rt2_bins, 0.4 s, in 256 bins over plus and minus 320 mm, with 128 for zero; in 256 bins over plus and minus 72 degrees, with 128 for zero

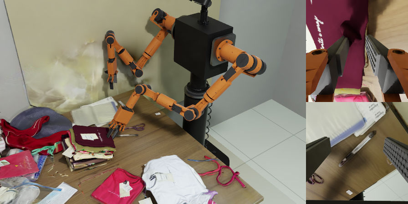R 371 -404 163, 0 0 -100, -71 -71 0, 72. L 586 -47 86, 52 -14 -84, -81 22 -54, 25. Camera 1211 1300 1321, -46 -68 -56, -83 56 0

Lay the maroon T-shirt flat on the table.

0 128 128 128 128 128 128 2 128 128 130 128 128 128 255
